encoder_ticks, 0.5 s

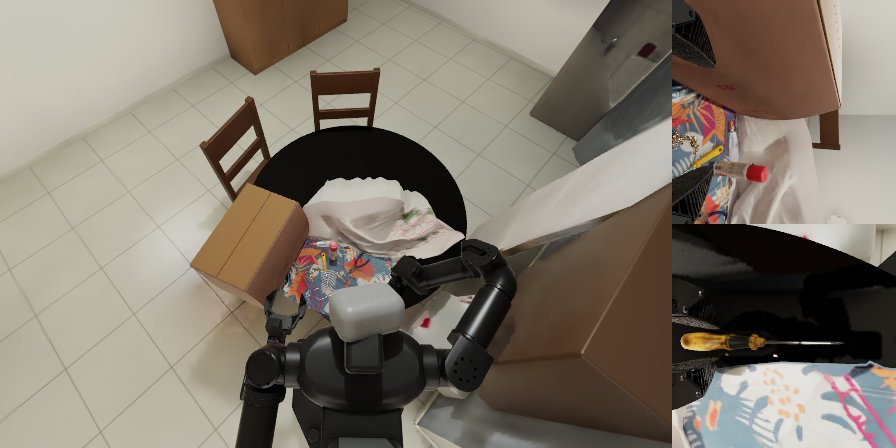R joints -101 -37 143 -121 6 41 45, 388 -229 15, 21 -18 -96, 64 77 0, 29. L joints 73 6 8 -148 8 -4 -5, 271 242 200, 96 -11 -25, -11 -99 -1, 92. Camera -36 59 1340, 46 1 -89, 2 -100 0
897,1626,3676,670,2119,2510,2562,29,2874,2115,2145,361,2145,2006,1993,92

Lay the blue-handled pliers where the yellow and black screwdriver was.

836,1620,3603,645,2043,2470,2627,38,2874,2115,2145,361,2145,2006,1993,92
